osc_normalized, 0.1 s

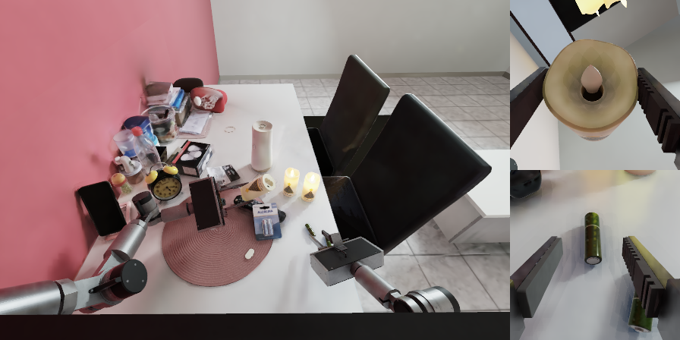R 487 -195 39, 80 26 -55, 31 -95 -1, 39. L 594 26 120, 22 -97 14, 85 26 47, 52. Base. Camera 143 -2 674, 71 0 -71, 0 -100 -1

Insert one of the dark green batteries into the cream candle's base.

[0.028, 0.001, -0.033, 0.000, 0.000, 0.016, 0.18, 0.000, 0.000, 0.000, 0.000, 0.000, 0.000, 0.76, 0.000, 0.000, 0.000]
